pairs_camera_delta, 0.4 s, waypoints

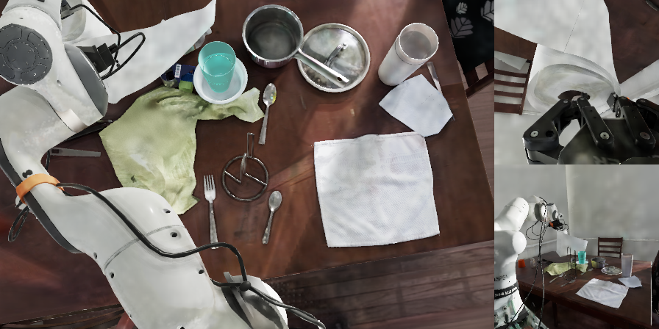R -383 -263 862, -32 -39 87, -84 53 -8, 30. Camera 1195, 0 -17 -99

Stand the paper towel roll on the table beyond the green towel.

position x=-6 y=-3 z=+66 rotation rx=-0.5 ry=+0.6 rz=+0.9 grip=-30
